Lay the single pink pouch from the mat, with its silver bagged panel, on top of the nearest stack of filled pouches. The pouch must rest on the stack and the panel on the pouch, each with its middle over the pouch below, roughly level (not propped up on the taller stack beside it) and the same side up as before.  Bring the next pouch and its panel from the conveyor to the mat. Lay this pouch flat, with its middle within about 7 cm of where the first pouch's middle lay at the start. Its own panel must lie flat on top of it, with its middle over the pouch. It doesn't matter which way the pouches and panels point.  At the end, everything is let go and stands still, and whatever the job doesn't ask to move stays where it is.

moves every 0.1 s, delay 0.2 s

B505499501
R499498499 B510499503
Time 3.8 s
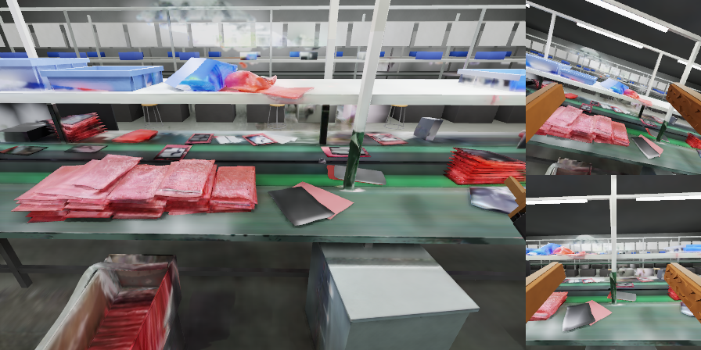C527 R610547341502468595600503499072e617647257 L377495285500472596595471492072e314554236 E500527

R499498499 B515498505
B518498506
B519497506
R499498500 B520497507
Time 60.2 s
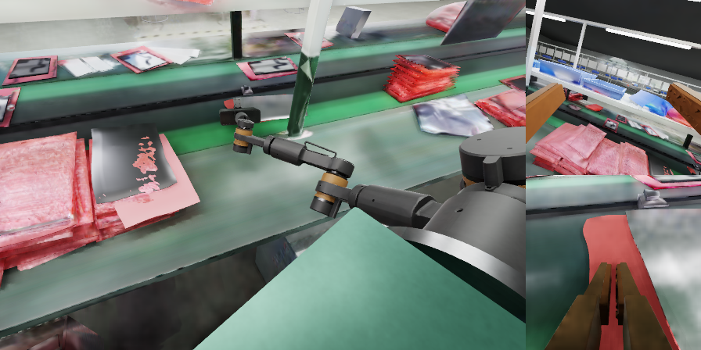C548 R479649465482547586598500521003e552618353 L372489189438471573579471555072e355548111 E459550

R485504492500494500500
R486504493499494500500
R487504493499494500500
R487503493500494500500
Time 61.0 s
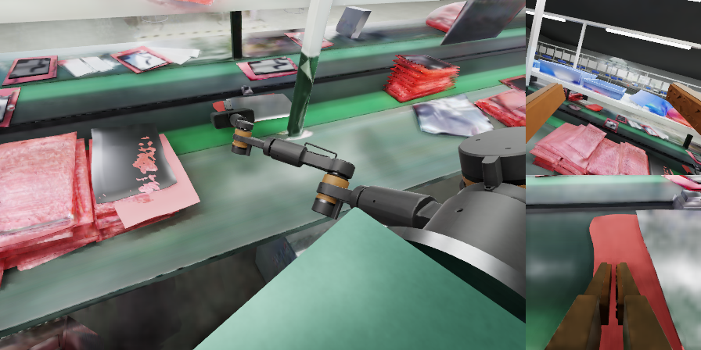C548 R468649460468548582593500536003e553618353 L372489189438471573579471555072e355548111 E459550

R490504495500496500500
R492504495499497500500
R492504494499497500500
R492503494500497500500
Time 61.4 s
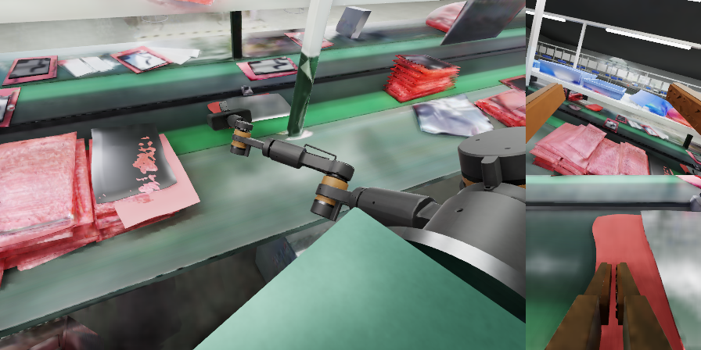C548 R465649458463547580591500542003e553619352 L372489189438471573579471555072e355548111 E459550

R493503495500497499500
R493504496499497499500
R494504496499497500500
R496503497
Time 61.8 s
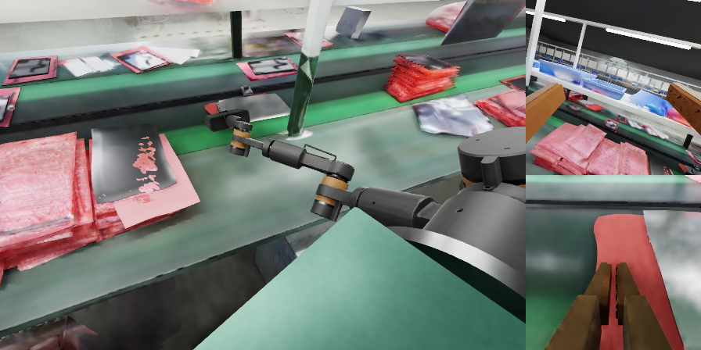C548 R462650456460548578589500545003e553619352 L372489189438471573579471555072e355548111 E459550

R498503498
R498504499
R498494499
R499484498
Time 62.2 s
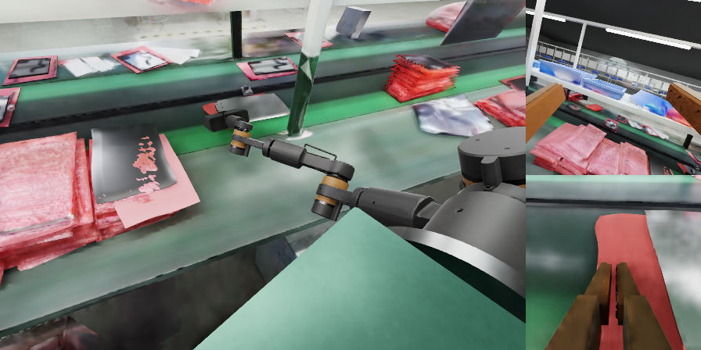C548 R461650456459548578588500547003e553619352 L372489189438471573579471555072e355548111 E459550

R499489499
R499498500
hold
hold
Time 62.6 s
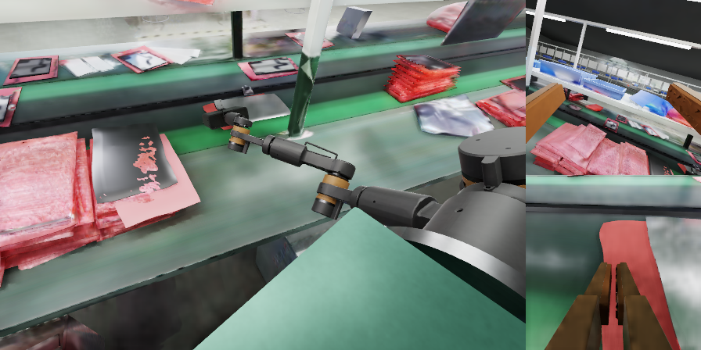C548 R461646455459548577588501547003e553619353 L372489189438471573579471555072e355548111 E459550

hold
R498501500
R499501500
hold
R499502499
R498501499
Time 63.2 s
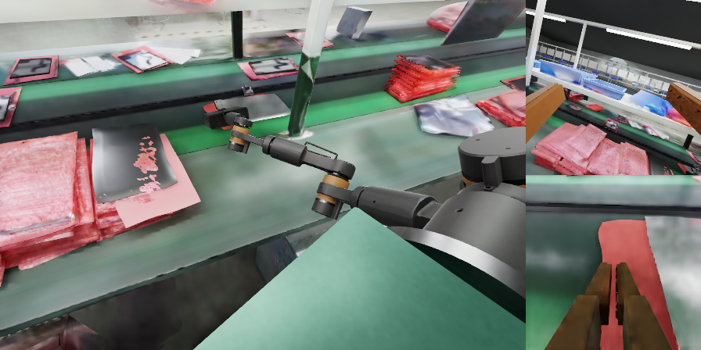C548 R461647455459549577588501547003e554618353 L372489189438471573579471555072e355548111 E459550

R499501500
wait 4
R499502499
hold
hold
R503501505
R507501509
R505502506
R505501506
R507501509
R505501506
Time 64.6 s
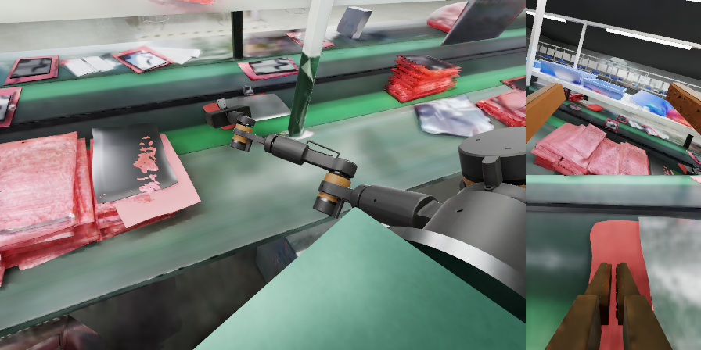C548 R463647458459549577588501547003e555618354 L372489189438471573579471555072e355548111 E459550

R503503504
R504505505
R503508503
R501510501
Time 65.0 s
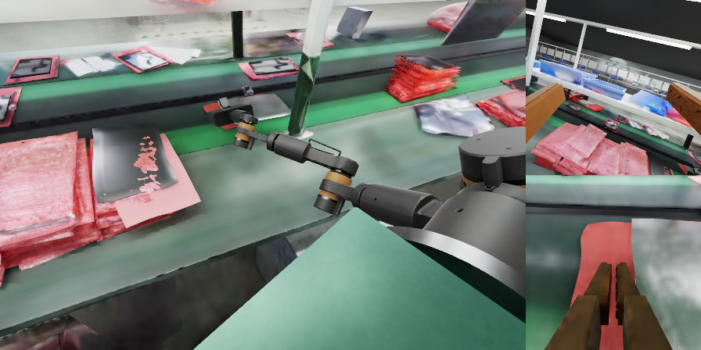C548 R466648460459549577588501547003e555618355 L372489189438471573579471555072e355548111 E459550

R499511500
R499511499
R500506499
R500504499
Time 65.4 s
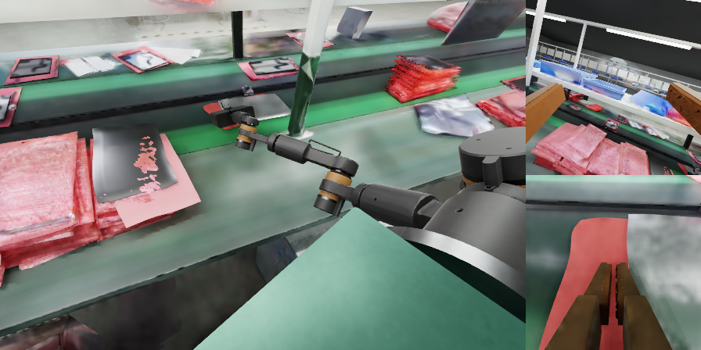C548 R466649461458548578588500547003e555618354 L372489189438471573579471555072e355548111 E459550

R499504493
R498504487
R498503486500499500500
R499504486
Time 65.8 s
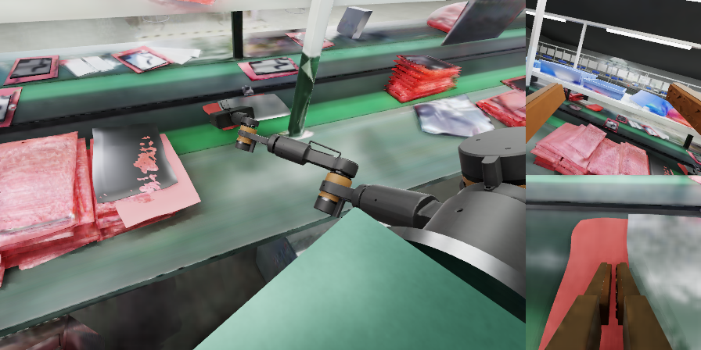C548 R466649459458547578588500547003e556619354 L372489189438471573579471555072e355548111 E459550

R498504486499498500500
R498504487
R499503486500498499500
R499504485500496499500
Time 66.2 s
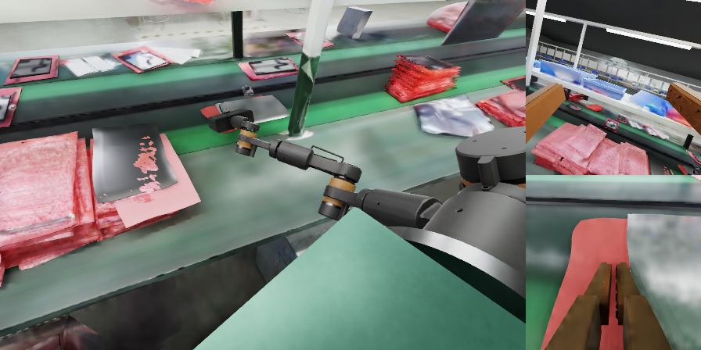C548 R465649454457547577587501549003e559621352 L372489189438471573579471555072e355548111 E459550

R499504486500496500500
R499504486499496500500
R498504485499496500500
R499503487500496500500
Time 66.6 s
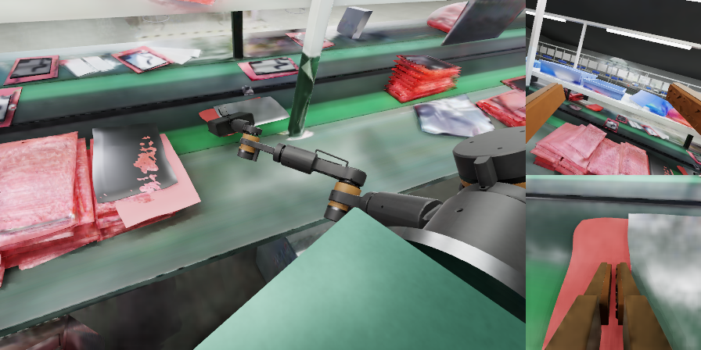C548 R464649448452547574584501554003e563623351 L372489189438471573579471555072e355548111 E459550

R499504486500496499500
R499504485500496499500
R498503487499496500500
R499504486499496500500
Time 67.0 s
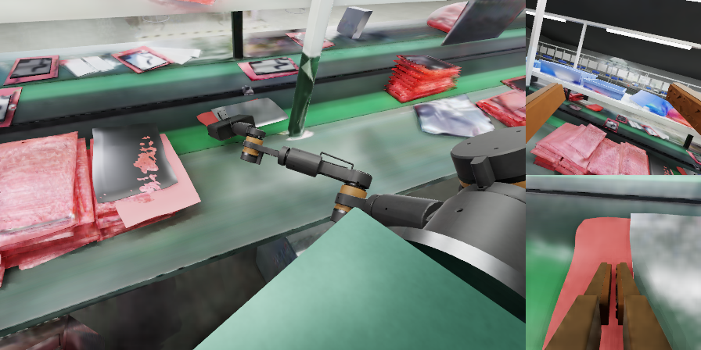C548 R464649443448547571581500559003e567625350 L372489189438471573579471555072e355548111 E459550

R499503485500496499500
R499504486500496499500
R499504486499496500500
R499504485499496500500
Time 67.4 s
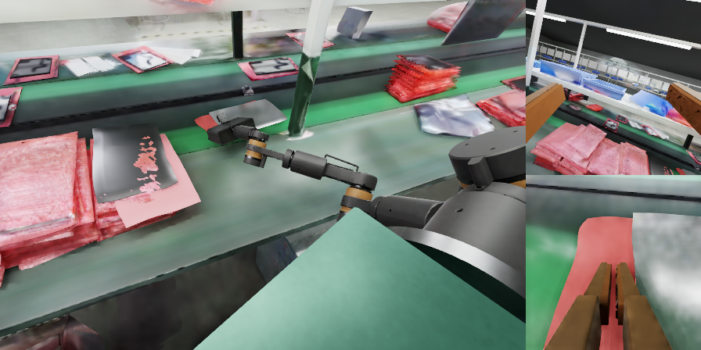C548 R463649438444547568577500563003e571625349 L372489189438471573579471555072e355548111 E459550

R499503487500496500500
R499503487500496499500
R500504485500496499500
R500503486500496500500
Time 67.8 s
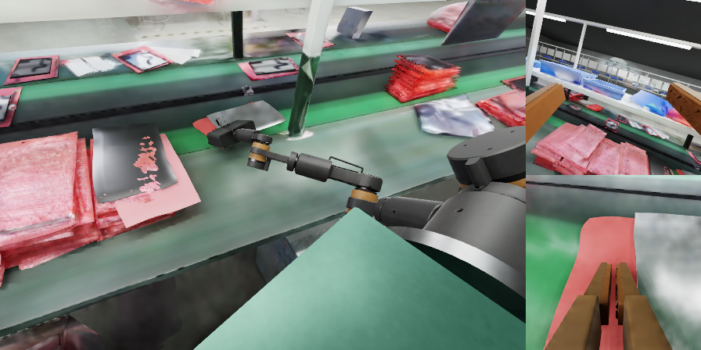C548 R463649432440547565574500568003e574626348 L372489189438471573579471555072e355548111 E459550

R500504486499496500500
R500504485499495499500
R500503487500496499500
R500503487500496500500
